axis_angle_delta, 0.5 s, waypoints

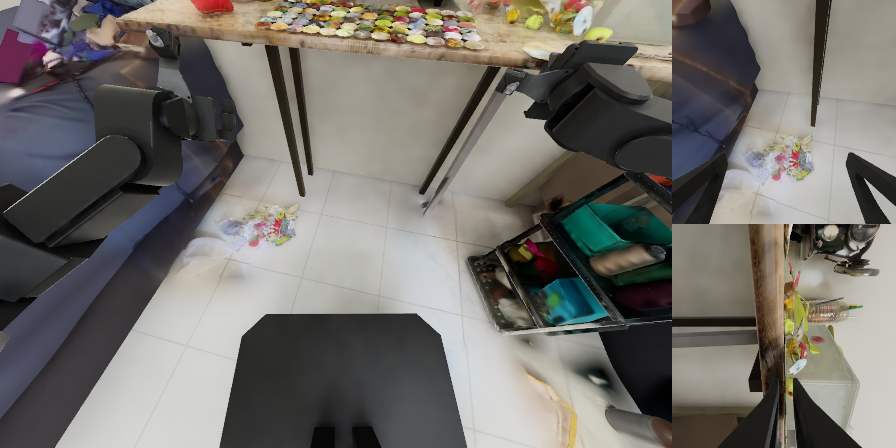R 640 -357 2, 98 -20 0, 0 0 100, 11. L 611 280 -84, 84 11 -53, 4 -99 -14, 99. Base. Camera 221 23 157, 51 -1 -86, -1 -100 1

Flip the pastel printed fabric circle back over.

right position: -3.8 0.5 0.4; rotation: 0.21 -0.11 -0.97 0.8; gripper: 5.2
left position: 0.0 0.0 0.0; rotation: -0.55 0.79 -0.27 0.1
base: 0.0 0.0 0.0
